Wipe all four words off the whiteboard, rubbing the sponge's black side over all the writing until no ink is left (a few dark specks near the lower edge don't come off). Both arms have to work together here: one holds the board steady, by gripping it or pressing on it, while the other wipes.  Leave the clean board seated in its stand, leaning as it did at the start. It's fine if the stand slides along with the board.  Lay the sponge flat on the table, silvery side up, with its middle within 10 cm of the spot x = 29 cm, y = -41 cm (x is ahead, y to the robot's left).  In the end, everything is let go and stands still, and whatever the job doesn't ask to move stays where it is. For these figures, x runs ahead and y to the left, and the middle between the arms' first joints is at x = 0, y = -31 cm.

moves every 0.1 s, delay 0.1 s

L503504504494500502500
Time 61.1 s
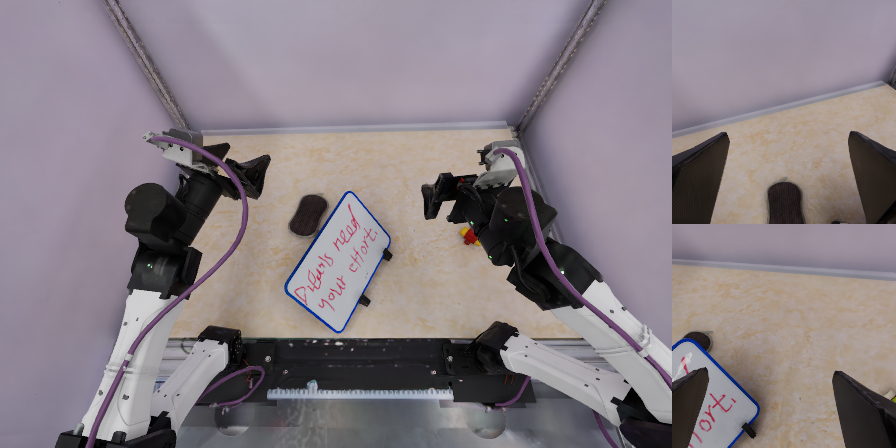C560 R550632347478517596597512520088 L454613356540485590591492458088

L505509507489500503500
L510518514478500506500
L514524518472499509500
L515537521465498512500
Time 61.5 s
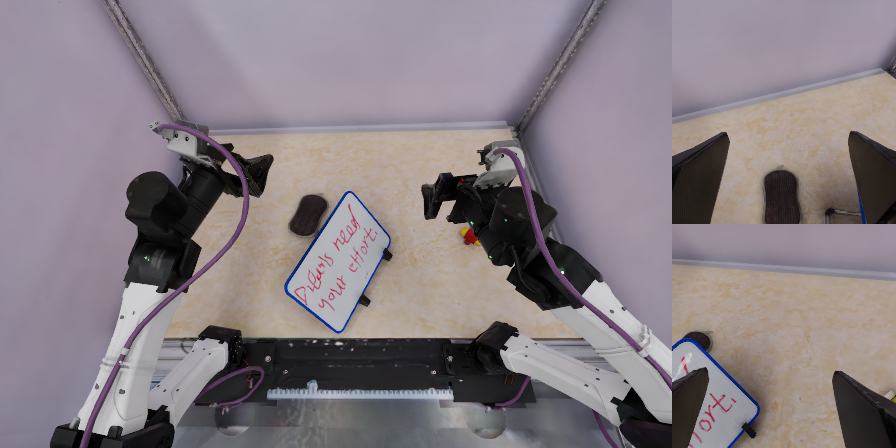C560 R550632347478517596597512520088 L456614359541496591590490458088

L514550521462498515500
L512562519461497517500
L511561515463498517500
L511562513465499517500
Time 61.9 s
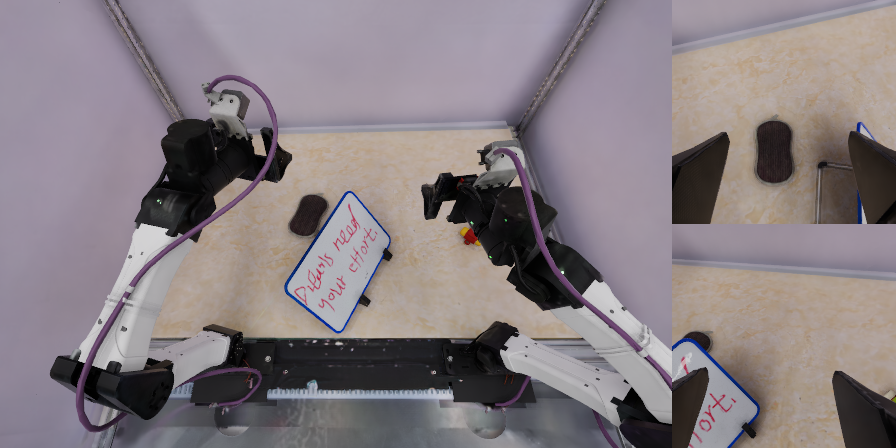C560 R550632347478517596597512520088 L462629369540535585592486463088

L511563513466500518500
L511566513468500518500
L512567512470501518500
L511568511472502518500
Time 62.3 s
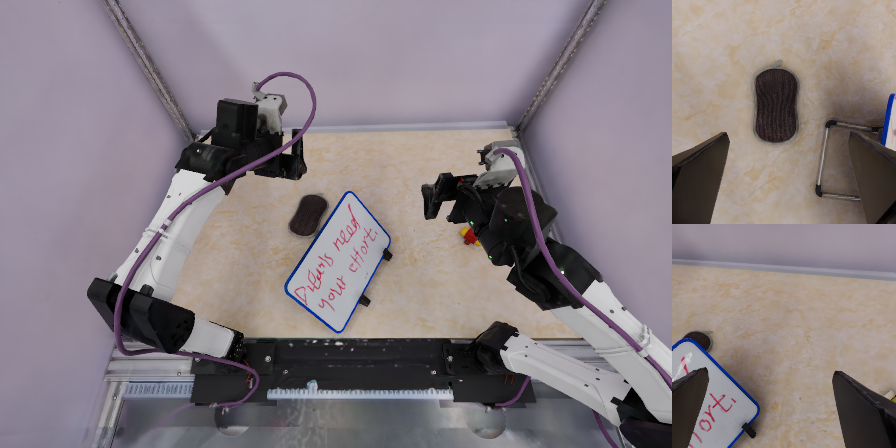C560 R550632347478517596597512520088 L467650376532568567594488468088

L511567512473502517500
L510568511475503517500
L510569510476503516500
L508572506478503515500
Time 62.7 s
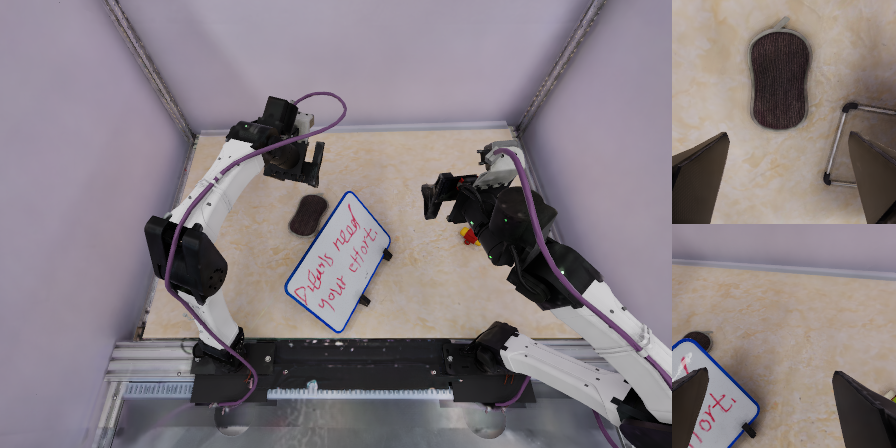C560 R550632347478517596597512520088 L471673381521588543595493469088

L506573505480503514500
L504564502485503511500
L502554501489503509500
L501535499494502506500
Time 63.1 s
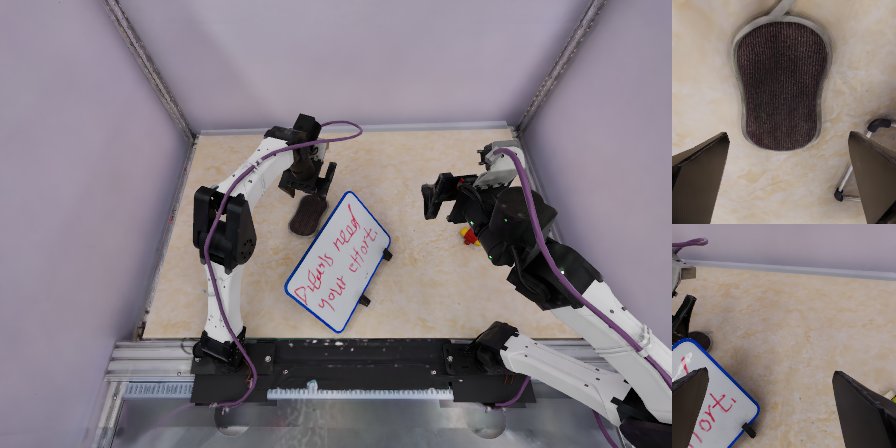C560 R550632347478517596597512520088 L473698383510597522595498468088

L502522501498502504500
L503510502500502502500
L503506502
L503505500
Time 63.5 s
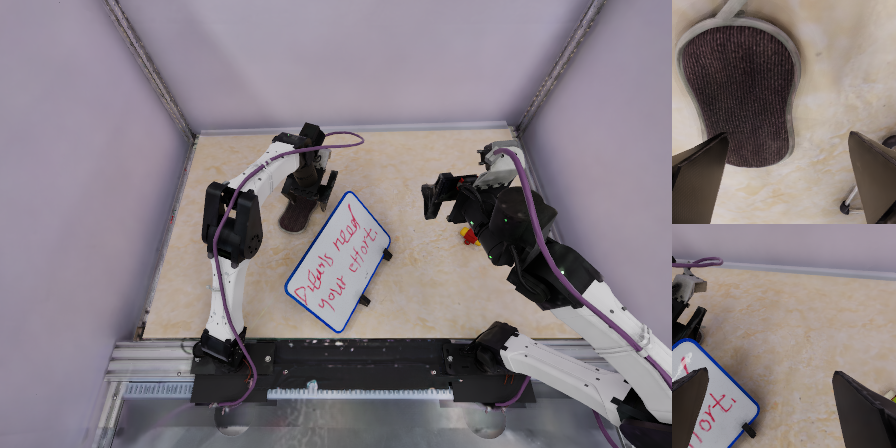C560 R550632347478517596597512520088 L473705383507598518595499468088

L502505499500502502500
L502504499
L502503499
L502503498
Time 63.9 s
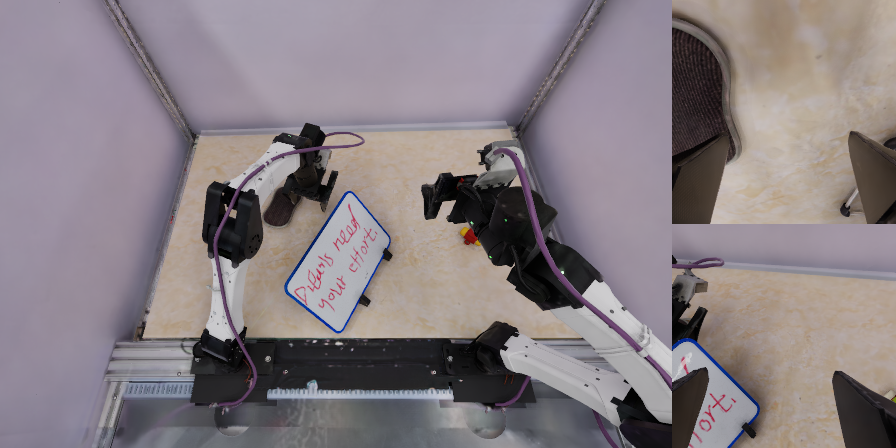C560 R550632347478517596597512520088 L473705384507598519595499468088

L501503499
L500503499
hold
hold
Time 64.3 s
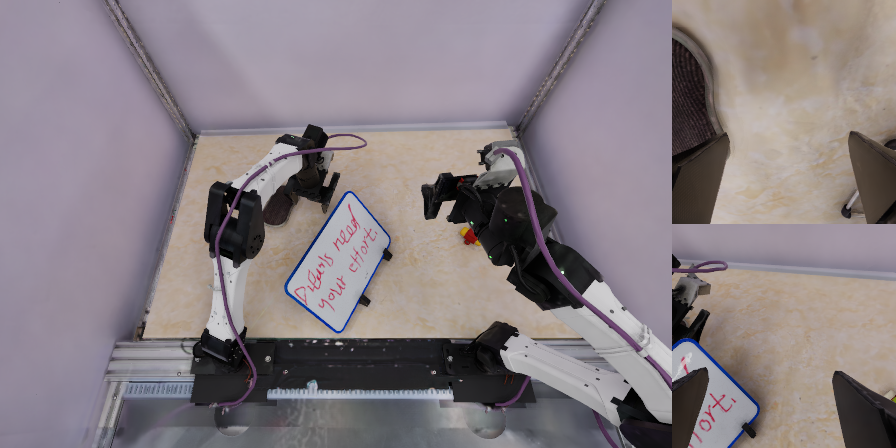C560 R550632347478517596597512520088 L474706383506598518594500466088

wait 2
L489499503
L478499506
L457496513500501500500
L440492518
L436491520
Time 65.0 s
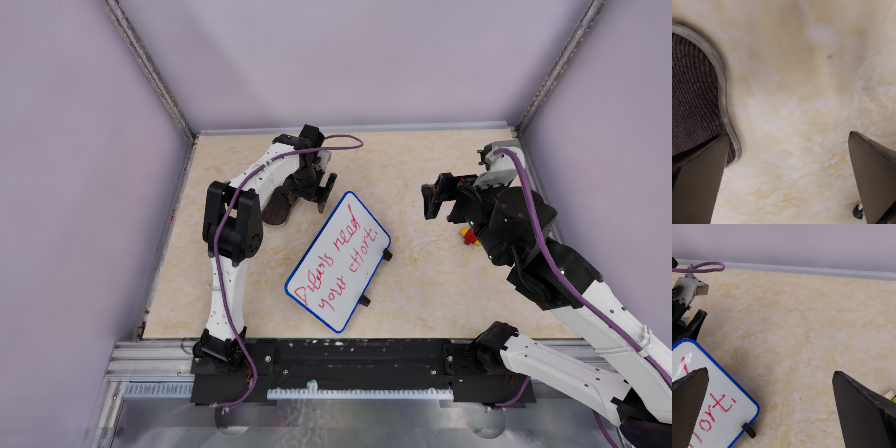C560 R550632347478517596597512520088 L469707385505598518594502465088

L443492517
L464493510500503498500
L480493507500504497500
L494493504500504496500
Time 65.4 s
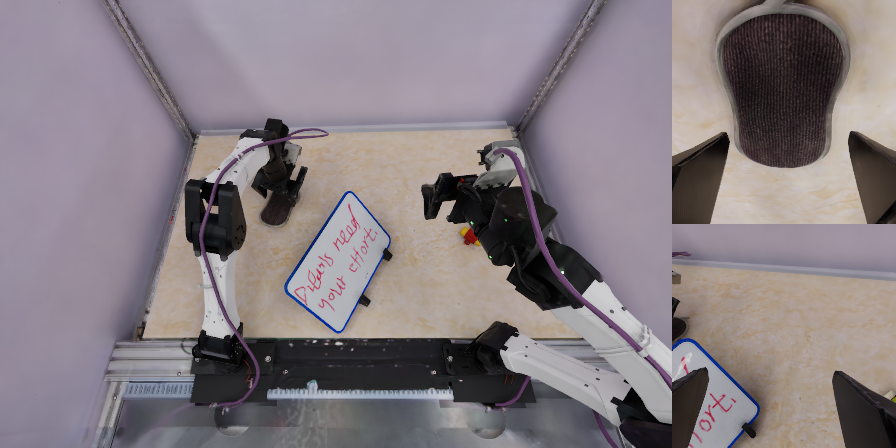C560 R550632347478517596597512520088 L449707390502598519595504468088

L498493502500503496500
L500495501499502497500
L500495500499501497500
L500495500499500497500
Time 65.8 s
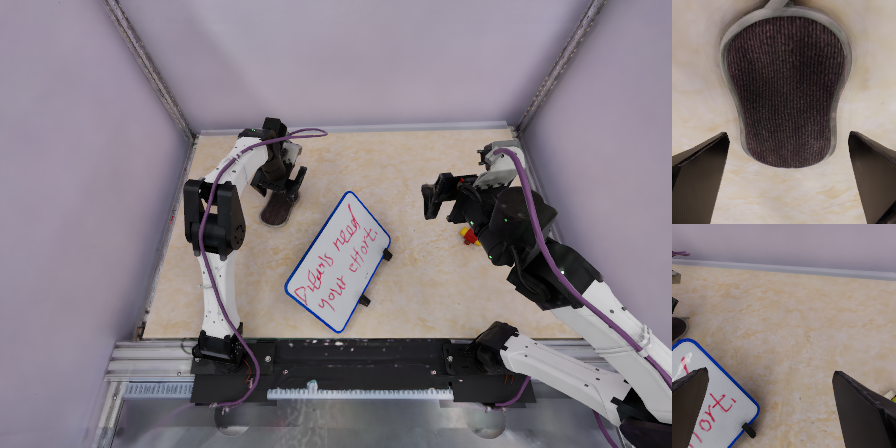C560 R550632347478517596597512520088 L449707391503598519593504464088

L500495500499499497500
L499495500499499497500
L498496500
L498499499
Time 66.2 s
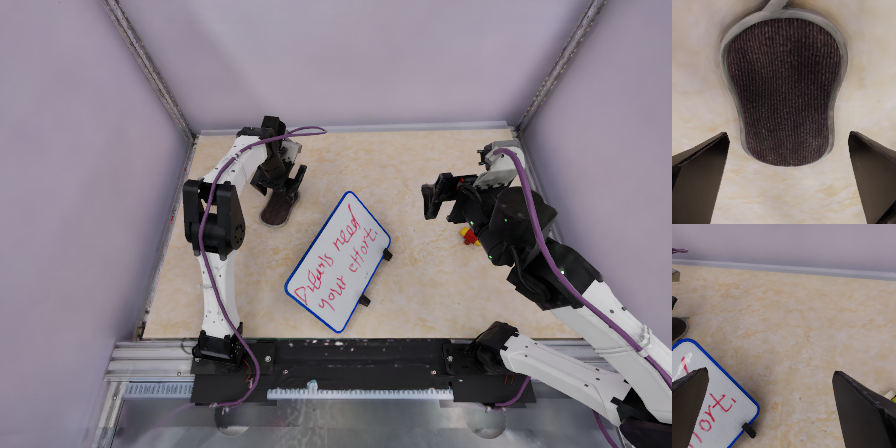C560 R550632347478517596597512520088 L449705391505598519593502464088

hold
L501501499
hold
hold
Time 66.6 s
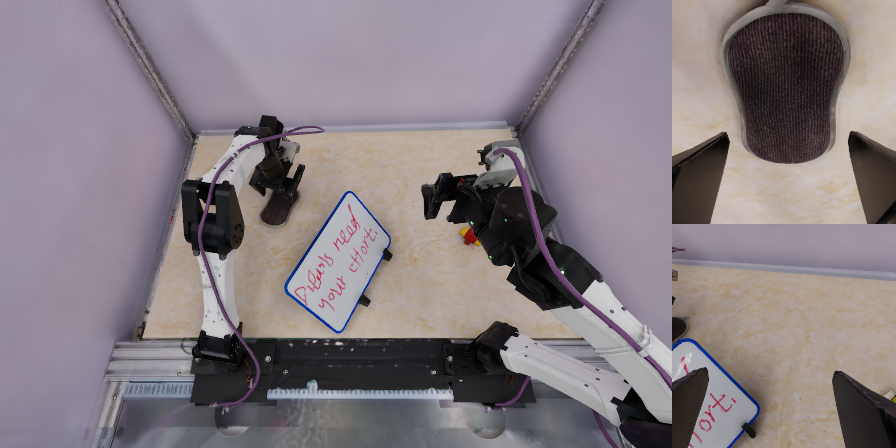C560 R550632347478517596597512520088 L449705391506598518593500465088

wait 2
L497505501498500493500
L493509502495500486500
L492516502495500485500
L491521501495500487500
